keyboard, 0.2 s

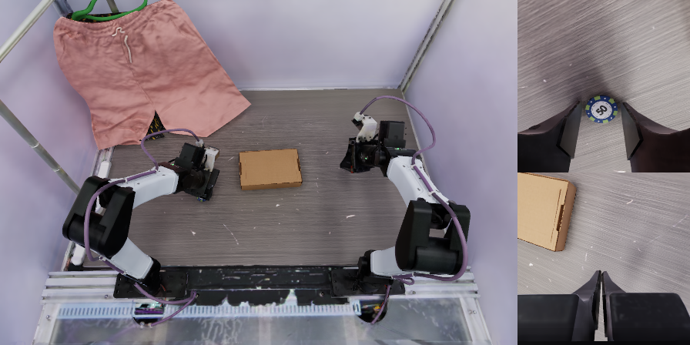R 252 832 505, -43 70 57, 90 28 33, 0. L -194 927 461, 18 89 42, 93 0 -38, 49. Camera 944, -1 87 50, 100 1 0

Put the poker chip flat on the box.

L> r2 s2 x1
